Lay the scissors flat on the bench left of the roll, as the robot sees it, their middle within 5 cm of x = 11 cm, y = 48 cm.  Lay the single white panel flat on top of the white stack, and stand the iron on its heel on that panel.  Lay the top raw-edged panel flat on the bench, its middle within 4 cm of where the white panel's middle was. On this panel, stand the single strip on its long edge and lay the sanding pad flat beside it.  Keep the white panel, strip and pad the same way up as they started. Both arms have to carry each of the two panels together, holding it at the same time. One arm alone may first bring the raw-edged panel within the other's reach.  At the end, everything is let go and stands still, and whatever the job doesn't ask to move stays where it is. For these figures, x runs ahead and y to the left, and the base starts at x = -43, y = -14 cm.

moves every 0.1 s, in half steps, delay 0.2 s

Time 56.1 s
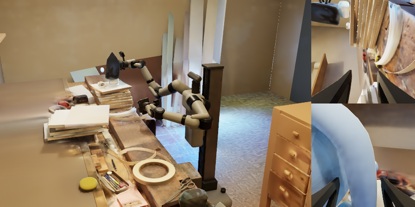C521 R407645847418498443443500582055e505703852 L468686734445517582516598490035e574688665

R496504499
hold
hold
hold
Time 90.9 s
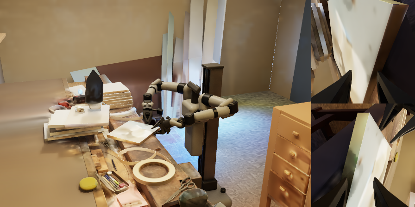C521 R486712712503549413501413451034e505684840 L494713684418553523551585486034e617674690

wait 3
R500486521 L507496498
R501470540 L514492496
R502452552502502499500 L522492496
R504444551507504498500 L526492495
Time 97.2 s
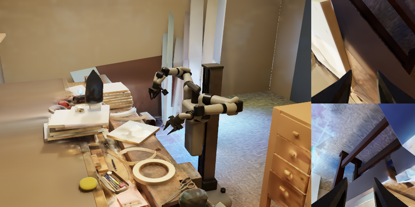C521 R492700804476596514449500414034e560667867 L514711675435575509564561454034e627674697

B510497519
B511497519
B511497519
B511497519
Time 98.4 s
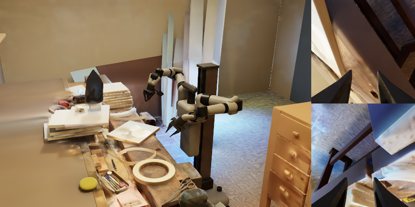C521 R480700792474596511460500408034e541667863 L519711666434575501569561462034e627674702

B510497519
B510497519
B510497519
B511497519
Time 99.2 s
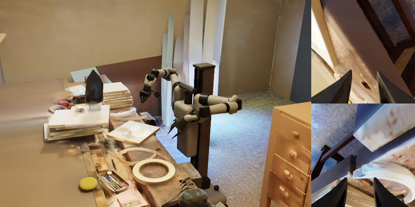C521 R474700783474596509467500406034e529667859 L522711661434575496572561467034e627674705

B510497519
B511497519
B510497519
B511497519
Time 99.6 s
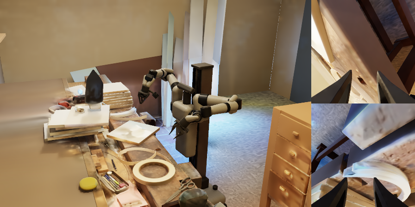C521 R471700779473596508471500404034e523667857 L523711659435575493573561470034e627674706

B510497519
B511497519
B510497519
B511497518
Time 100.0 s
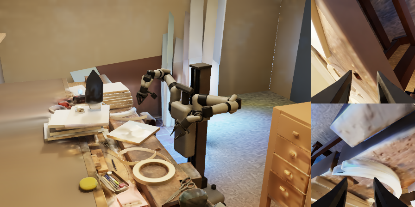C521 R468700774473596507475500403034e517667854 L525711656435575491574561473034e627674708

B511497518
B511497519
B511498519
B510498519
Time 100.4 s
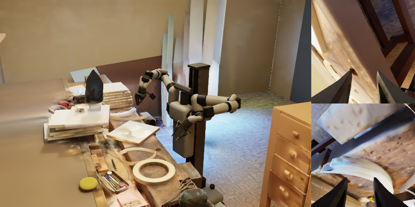C521 R465700770473596506479500402034e511667851 L527711654435575488575561476034e627674710

B510498519
B510498519
B511498519
B511499519
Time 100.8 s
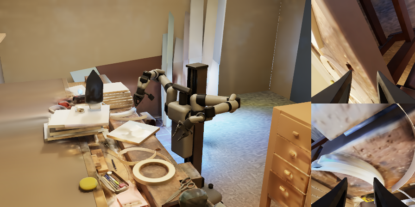C521 R462700765473596505483500402034e505667848 L529711652436575486576561479034e626674712

B511499519
B511499519
B511499519
B511499519
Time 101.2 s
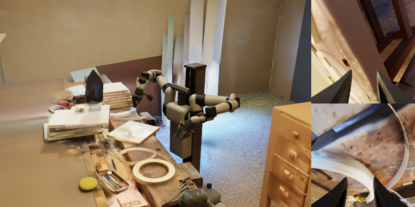C521 R460700760472596503487500401034e499667845 L531711650436575483577561482034e626674714

B511499519
B510499519
B510499518
B510499518
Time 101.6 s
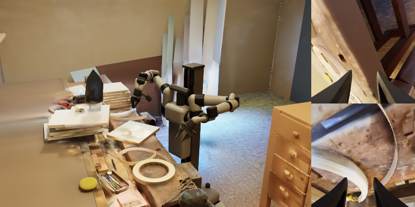C521 R458700755472596502491500400034e494667842 L533711648437575480578561486034e625674715

B511499519
B511499519
B511499519
B511499519
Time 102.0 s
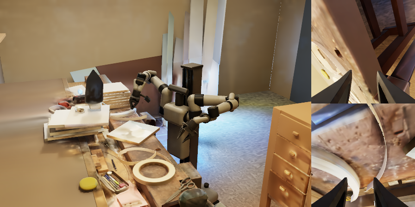C521 R456700750472596501495500400034e488667838 L536711646438575478578561489034e625674717

B511499519
B511499519
B511499519
B511499519
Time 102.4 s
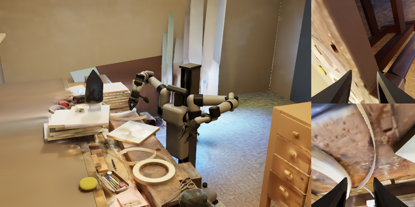C521 R454700745472596500499500400034e483667834 L538711644439575476579561492034e624674719

B511499519
B508499513
B505500507
hold
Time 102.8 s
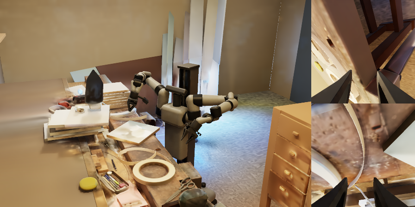C521 R453700740472596499503500400034e479667831 L541711642440575473579561495034e624674720

hold
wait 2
R497528500499498499500
R496552501
R496550504
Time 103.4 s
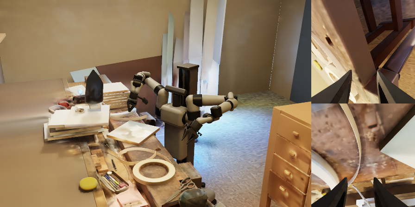C521 R453703739473596498504499400034e478667830 L541711642440575473579561495034e624674720

R491536502
R490534501
R493532501
R494522500
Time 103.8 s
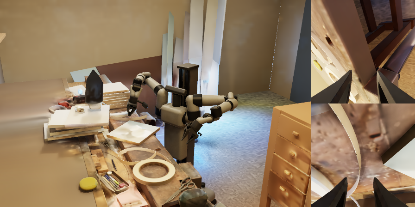C521 R451712740474597499503500400034e479668831 L541711642440575473579561495034e624674720

R496514498
R497512497
R496512496
R497516497
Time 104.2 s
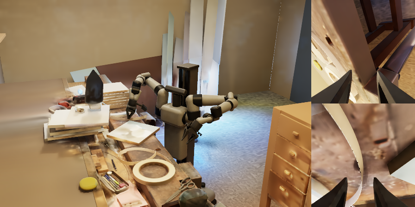C521 R450714740474597499503500400034e479668831 L541711642440575473579561495034e624674720

R499516496
R499516496
R499510496
R499506496
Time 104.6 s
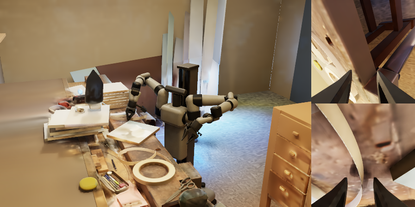C521 R450717740474597499503500400034e479669831 L541711642440575473579561495034e624674720

R499502496
R500502497
hold
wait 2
R500502497500498500466
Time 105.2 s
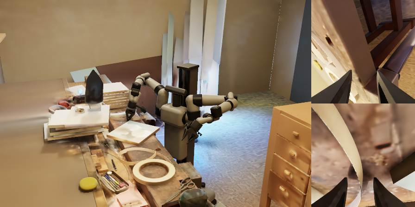C521 R450718740474596499504500400034e479669831 L541711642440575473579561495034e624674720

R500500500500498500466
R500500500500498500481
hold
hold
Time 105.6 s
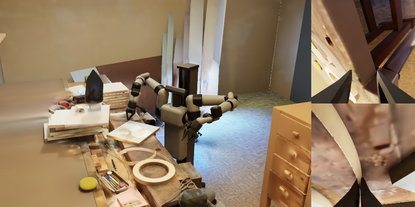C521 R450718739474596498505500400001e478669831 L541711642440575473579561495034e624674720

hold
R499480501
R499458501
R503438489501494501500
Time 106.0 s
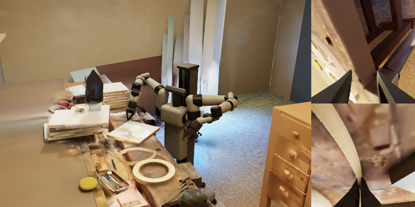C521 R450717739474596498505499400001e478669830 L541711642440575473579561495034e624674720

R511434477501484501500
R522460462500470500500
R525488453500462500500
R531502448501460499500
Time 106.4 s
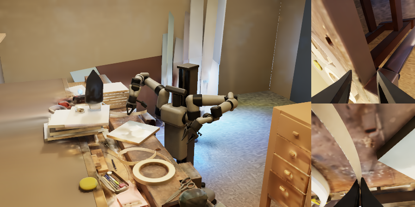C521 R452705735473596494516499401001e474668827 L541711642440575473579561495034e624674720

R530502444500460500500
R530500444500460500500
R529500445500460500500
R529500445499460499500e470496449
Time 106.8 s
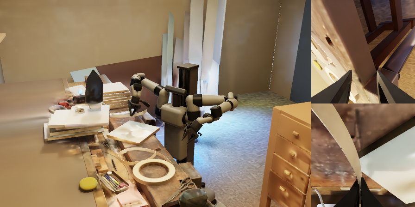C521 R459706725476596488544500410001e467668820 L541711642440575473579561495034e624674720

R529502445499460499500e475494445
R530496444500462503500
R532494442499460501500
R530498444500460500500
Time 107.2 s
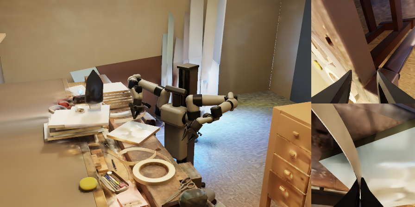C521 R464706714481597482567499426001e459668809 L541711642440575473579561495034e624674720

R527502444500462500500
R529502445500460500500e480502429
R530502447500460500500e489500430
R530500447499460501500
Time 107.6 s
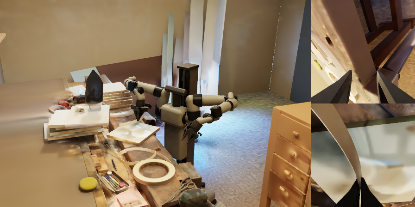C521 R470706703488597477586499448001e453669795 L541711642440575473579561495034e624674720

R536500444499458501500
R532500442500460500500
R527504449500464500500e504500427
R519500467500478500500e515488457
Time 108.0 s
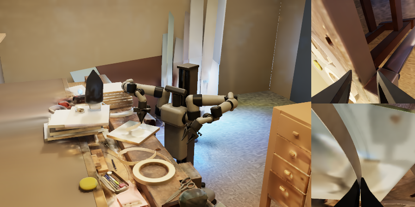C521 R477706691495596474598499478001e451670781 L541711642440575473579561495034e624674720

R514508477499484501500
R514514477499484501500
R513520478500486500500e504502472
R508514482499490499500e510494481
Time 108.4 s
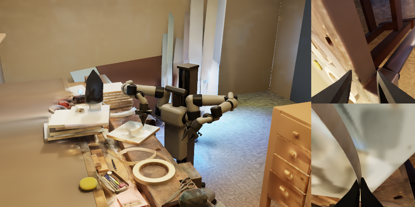C521 R480708687497596474599500490001e451670773 L541711642440575473579561495034e624674720

R502512490
R502512496
R501516499
R503518500
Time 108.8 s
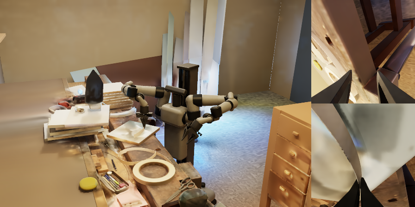C521 R481710685499596472600499494001e451670770 L541711642440575473579561495034e624674720

R501518499
R501514499
R501508499e504496499
Re506494500
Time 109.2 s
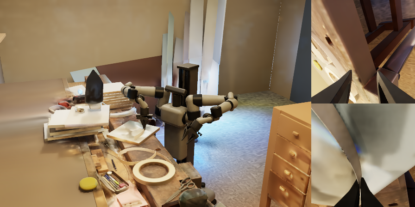C521 R481713685499596473600499495001e451671770 L541711642440575473579561495034e624674720

hold
R496500498
R496500498
R496500498
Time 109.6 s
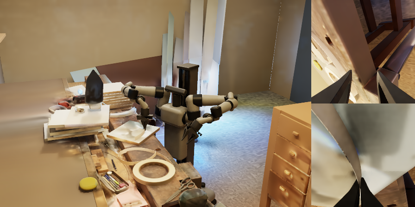C521 R482713685499596473600499495001e451671770 L541711642440575473579561495034e624674720

hold
hold
R499500501500500500540
R499500501500498500540
R497474500500500500540
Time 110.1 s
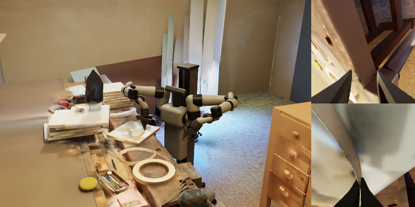C521 R482713684499596473600499495011e452670770 L541711642440575473579561495034e624674720

R499450501500500500540
R483438523501504501533
R468444545503508503517
R447464555503514503500
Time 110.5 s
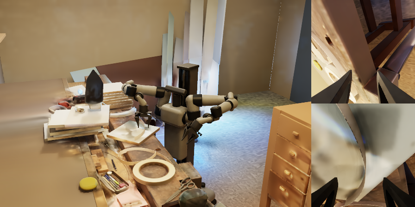C521 R480705686500596473600498494072e454667773 L541711642440575473579561495034e624674720

R442478555500516503500
R446492556501514501500
R467498538501508501500
R471498539503508503500
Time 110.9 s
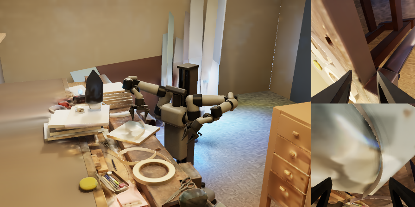C521 R469700696497597475599498483076e458662782 L541711642440575473579561495034e624674720

R466498549504508502500
R450496558503512500500
R465496536501510501500
R464498538501510501500
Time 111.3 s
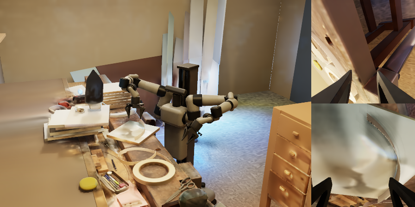C521 R461699706495597477597499476076e459661790 L541711642440575473579561495034e624674720

R459498547503510500500
R443496556501516501500
R462494536499510501500
R468496536500508500500e521492521
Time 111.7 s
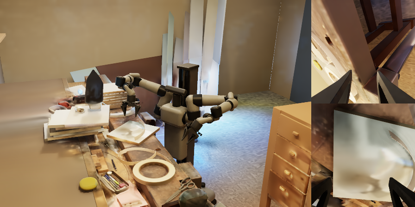C521 R453699714493598479595500468076e462661796 L541711642440575473579561495034e624674720

R458498546503512500500e526490520
R450494549501514501500
R470492532500508500500
R465500536501508499500
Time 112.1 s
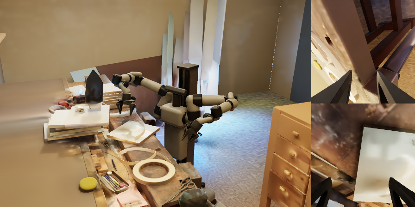C521 R446698722491598481592500461076e464661801 L541711642440575473579561495034e624674720

R459508544504510499500
R446502556504514499500
R465492536503510500500 L496492501
R467496538504510499500e496476522 L499496501
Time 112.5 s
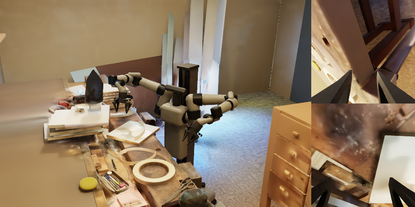C521 R438699730492598482589499454076e461662806 L541712642440576473579561495034e624671720

R456498544504510499500
R449496554503514497500 L501506501
R465500539504510496500
R465502536506510498500e493472517
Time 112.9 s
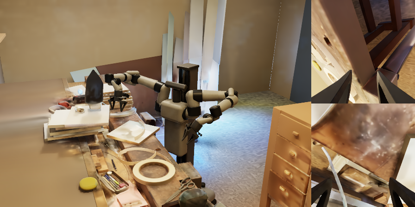C521 R429698738491598484585499447076e459660811 L541712642441576473579561496034e624665720

R454500541504510499500e490466519 L500510500
R447500552504514496500 L500508503
R469502538506508495500 Le496450493
R471508537506508492500 Le495448491
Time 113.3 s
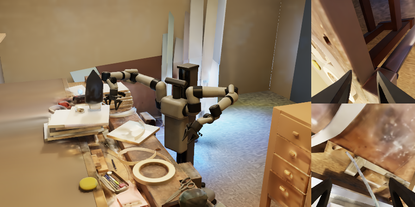C521 R419698745489598486579500439076e457657815 L542712641441576472579561496034e623658719

R458510540506510492500e491456502 L506514500
R443512553510516494500 L507514502
R470506532507508493500 L497494497
R466500525503510495500 L496496501
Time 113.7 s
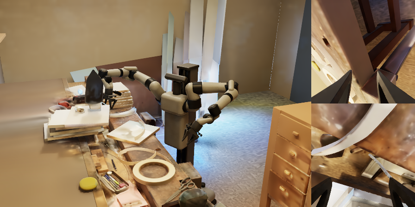C521 R410701753491599490574500433076e455652817 L542712642441576473580560496034e622651718

R449508530505514493500 L501512501
R441528542510518491500e470480487 L499514501e492440475
R464536535513512491500e472488493 L500510500e493442477
R474532515508510491500e465500496 L508514506e497442473
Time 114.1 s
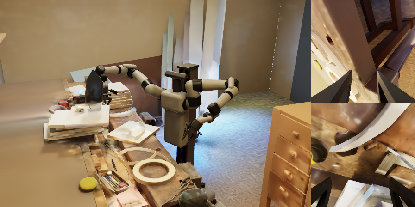C521 R400700757491599492568500426076e452649815 L540710641440575472579561494034e621645716

R466518501505510493500e462498488 L512514505e502444472
R463516501505510493500e464484481 L503500503e502438466
R477526507506508489500e471474480 L500496503e501436462
R484518501506506492500 L498496504e504456472
